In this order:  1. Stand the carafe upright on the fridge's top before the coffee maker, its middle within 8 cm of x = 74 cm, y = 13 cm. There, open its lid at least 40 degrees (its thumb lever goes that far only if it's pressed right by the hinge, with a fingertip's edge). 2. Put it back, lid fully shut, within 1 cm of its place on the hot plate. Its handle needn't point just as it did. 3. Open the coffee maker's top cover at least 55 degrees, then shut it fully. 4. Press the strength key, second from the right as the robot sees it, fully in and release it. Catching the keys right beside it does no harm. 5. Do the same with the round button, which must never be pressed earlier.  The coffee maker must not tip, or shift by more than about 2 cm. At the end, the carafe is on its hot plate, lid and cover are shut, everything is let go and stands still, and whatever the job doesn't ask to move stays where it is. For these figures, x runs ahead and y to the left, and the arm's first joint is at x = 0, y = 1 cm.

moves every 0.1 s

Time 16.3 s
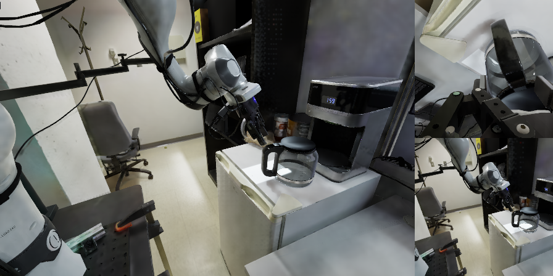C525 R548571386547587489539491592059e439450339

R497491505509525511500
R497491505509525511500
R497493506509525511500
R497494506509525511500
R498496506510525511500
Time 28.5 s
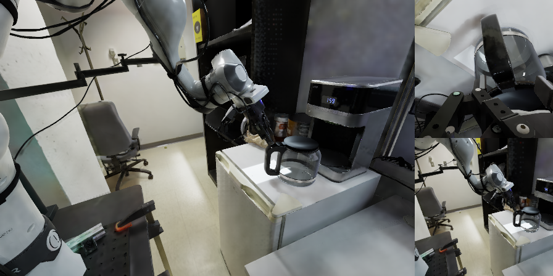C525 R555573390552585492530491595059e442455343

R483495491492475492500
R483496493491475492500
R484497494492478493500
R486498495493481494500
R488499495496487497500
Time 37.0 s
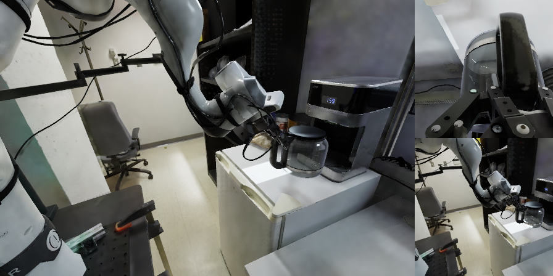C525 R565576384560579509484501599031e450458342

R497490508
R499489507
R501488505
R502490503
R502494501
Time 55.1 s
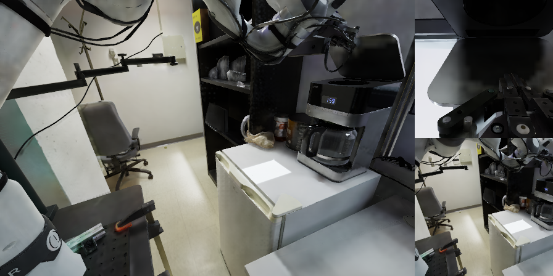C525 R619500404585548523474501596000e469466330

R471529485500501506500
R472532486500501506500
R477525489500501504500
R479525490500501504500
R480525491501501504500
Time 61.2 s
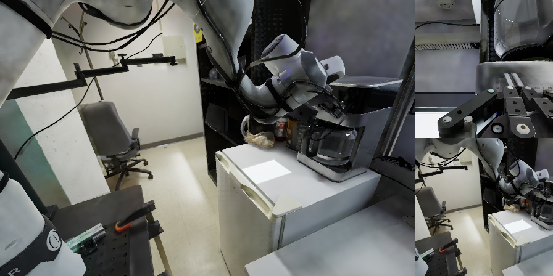C525 R606551384574564520474500597000e469466330

R505499502
R506499503
R508498502
R508498502
R509499503
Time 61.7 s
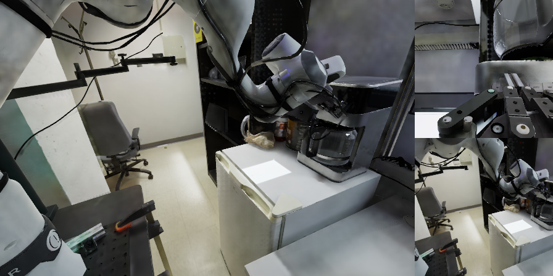C525 R607551384574564519475500597000e469466330

R508499503
R507500503
R506500503
R506500502
R506500502
R506500502
R506500502
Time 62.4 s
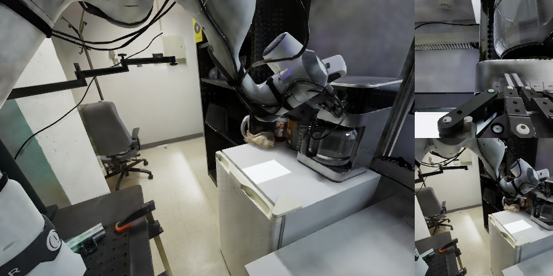C525 R607550384574564519475500597000e470466329

R506500502
R505501502
R505501502
R496501501
R487501500
R479502509
R472504518
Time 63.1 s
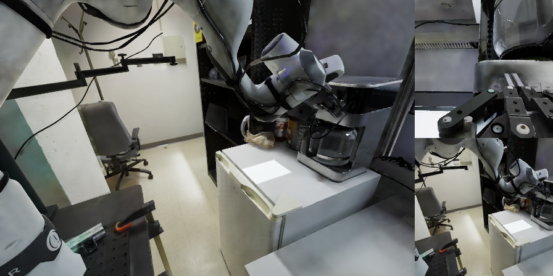C525 R606551386574564519474502597000e468466331

R469506530
R470508537503501501500
R477507531503501501500
R482509530502502501500
R486510527502503501500
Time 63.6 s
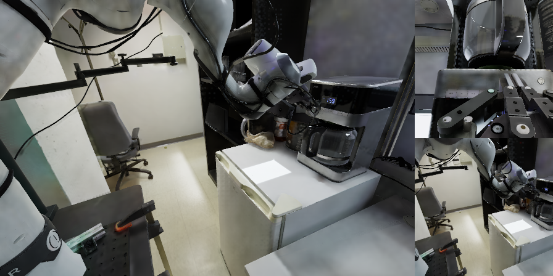C525 R596553399573565521472501596000e462466338

R488509526502503500500
R494506519502503500500
R497505517501503499500
R500504515501503499500
R502503515502503499500
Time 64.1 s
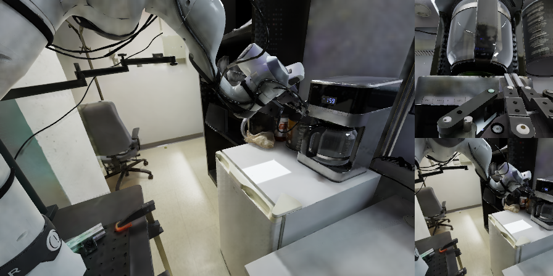C525 R592555407573565520472501596000e460468342

R501503515502503499500
R502503512502503499500
R505503509502503499500
R508502506502503499500
R511502505502503499500
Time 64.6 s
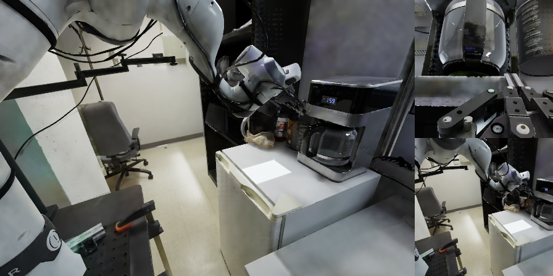C525 R592555411573565520473501596000e460470344

R512502505502502499500
R511502504
R509503503
R506503502
R504503502
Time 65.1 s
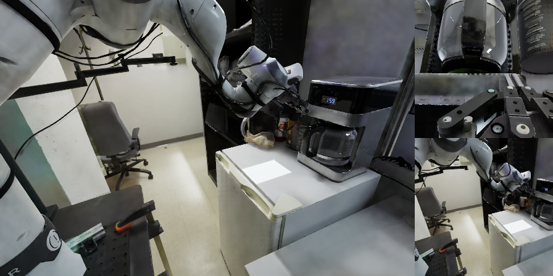C525 R595555412574564520473501596000e462472344

R503503502
R502503502
R502502502
R501502501
hold
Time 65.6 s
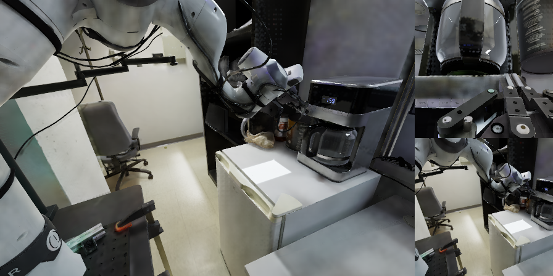C525 R595556412574564520474500597000e462473344

hold
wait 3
R502499500
R504499500
R505499500
R505500501
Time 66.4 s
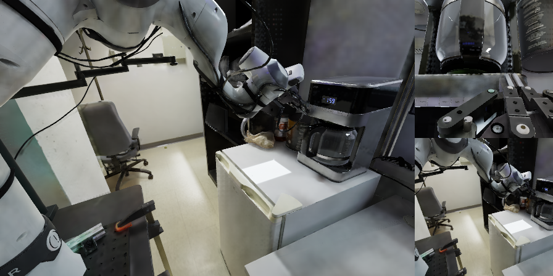C525 R596555412574564520474499597000e462474344

R504501501
R504502502
R504502502
R504502502
R504502502
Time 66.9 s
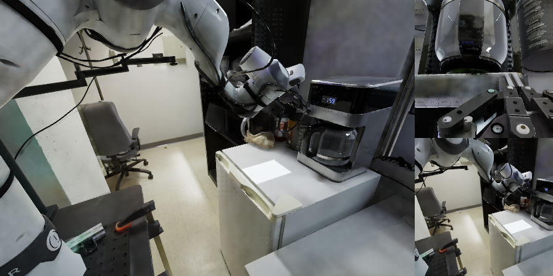C525 R597555412574564520475499597000e463474344

R504501502
R504501501
R504501501
R504500501
R504500501
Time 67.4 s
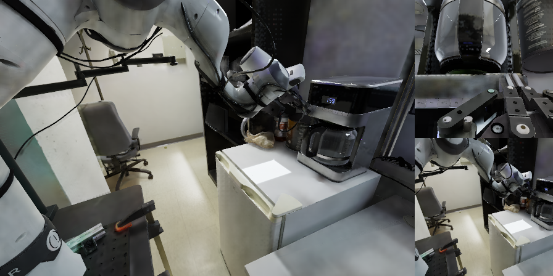C525 R597556413574564520475499597000e463474344

R504500501
R504500501
R496499498
R488498495
R479497490499500500540
R470495485500500500540
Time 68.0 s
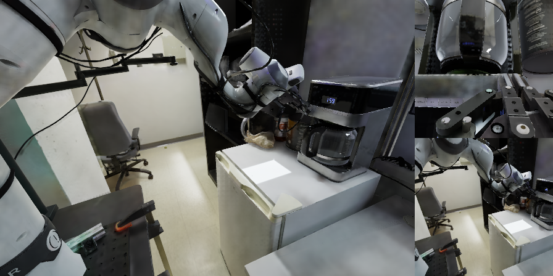C525 R596556412574564519474501597008e462474345

R462492480501500501540
R459489477501500501540
R460488475501501502540
R463489476501501502540
R469492480502501502540
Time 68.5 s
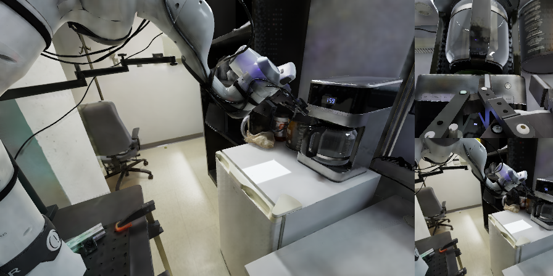C525 R588553408575563518475502597053e454468347

R472494482502500502535
R475495483502500502526
R476495484502500502517
R477494485502500502508
R477494486
